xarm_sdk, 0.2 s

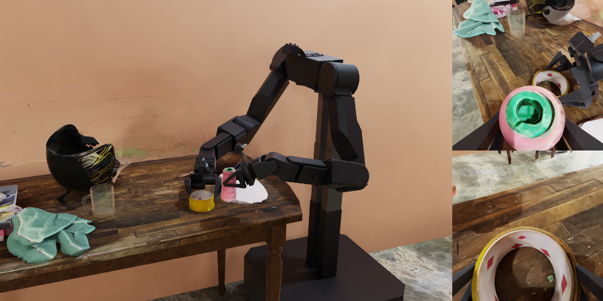R 533 183 34, 35 77 -53, 91 -41 0, 90. L 470 286 139, 77 -45 -45, -50 -87 1, 48. Camera 983 1690 794, -32 -88 -34, -94 34 0
right.set_servo_cartesian([533.4, 183.2, 34.1, -179.7, -58.0, 65.5])
right.set_gripper_position(762)
left.set_servo_cartesian([470.0, 286.3, 139.4, 179.2, -63.4, -29.2])
left.set_gripper_position(405)

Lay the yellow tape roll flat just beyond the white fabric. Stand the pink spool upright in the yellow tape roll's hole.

right.set_servo_cartesian([532.9, 183.1, 34.8, -180.9, -57.7, 66.9])
right.set_gripper_position(418)
left.set_gripper_position(39)
